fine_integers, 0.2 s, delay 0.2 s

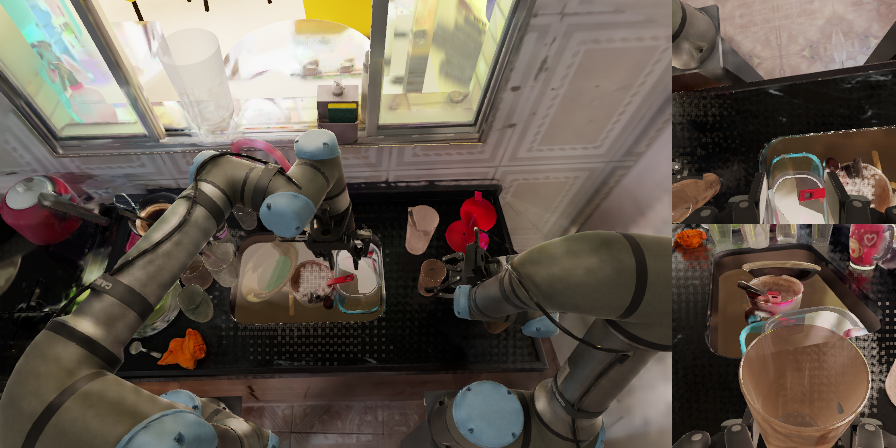R 357 -273 165, 20 80 -57, 97 -24 -1, 58. L 299 -38 384, -26 -13 -96, 10 98 -16, 49. Camera -115 -31 1179, 55 1 -84, -2 -100 -2
35681,-27279,16473,-18651,-14470,-9752,5792,29879,-3836,38367,-1687,-28711,2087,4886

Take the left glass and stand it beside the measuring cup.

35703,-27279,16397,-18648,-14451,-9742,2411,29889,-3828,38369,-1688,-28714,2093,4871
